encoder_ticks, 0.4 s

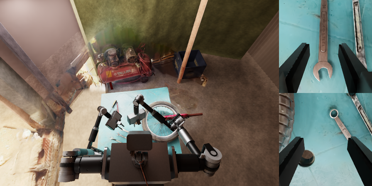R joints 154 -104 -138 -64 53 122 -147, 371 20 149, -22 0 -98, -48 87 10, 40. L joints -101 -93 111 -106 -44 114 74, 377 157 67, -27 -57 -77, -90 43 1, 28. Camera -130 6 1438, 55 -1 -84, -1 -100 0
3805,863,479,1324,2657,3434,372,40,904,986,3309,837,1546,3340,2893,28

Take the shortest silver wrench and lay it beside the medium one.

done
